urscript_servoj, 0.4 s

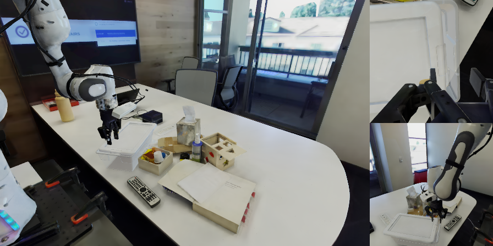R joints 32 20 -9 -143 13 162 -102, 426 167 184, -2 0 -100, -92 -38 2, 49. Camera 40 -595 650, 69 57 -43, 64 -77 0
servoj([0.5601, 0.3559, -0.1564, -2.4980, 0.2201, 2.8238, -1.7833])
rq_move(111)

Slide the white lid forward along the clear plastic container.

servoj([0.5533, 0.4111, -0.1414, -2.4606, 0.1906, 2.8562, -1.8489])
